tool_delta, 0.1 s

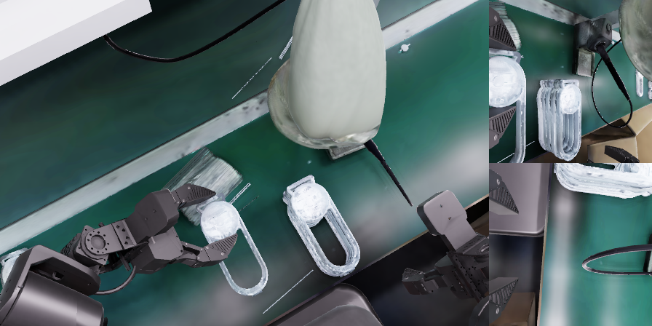R 310 1000 124, -9 98 18, 83 -2 55, 82. L -39 946 187, 65 67 36, 46 3 -89, 71. Camera 1051, 0 96 28, 100 0 0

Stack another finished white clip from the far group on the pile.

R500500500500500500500 L526512520501500499486
